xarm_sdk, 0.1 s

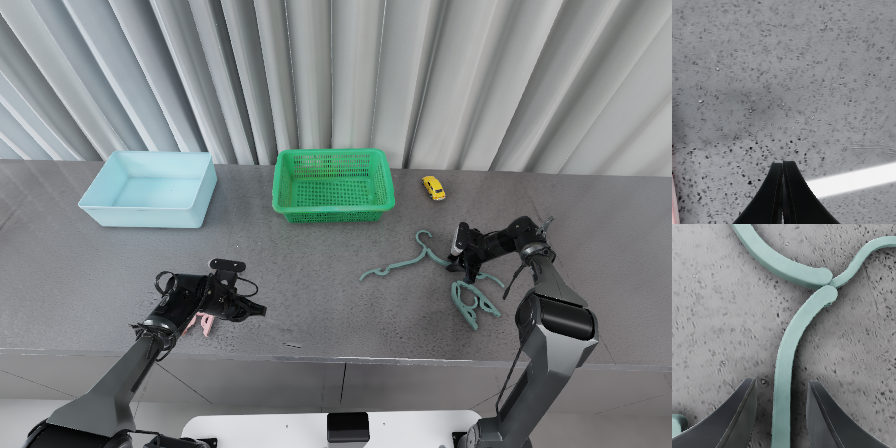R 430 -328 17, 21 43 -88, 94 -35 5, 29. L 279 220 64, 25 -14 -96, -19 -98 9, 0. Camera -47 16 788, 63 -3 -78, -2 -100 2
right.set_servo_cartesian([429.7, -327.9, 17.0, 176.7, -28.6, 71.4])
right.set_gripper_position(253)
left.set_servo_cartesian([278.8, 219.7, 64.3, 174.3, -15.9, -9.4])
left.set_gripper_position(0)

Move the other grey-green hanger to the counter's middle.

right.set_servo_cartesian([428.1, -327.9, 36.9, 174.3, -29.3, 72.1])
right.set_gripper_position(260)
left.set_servo_cartesian([278.7, 219.7, 64.3, 174.3, -15.8, -9.4])
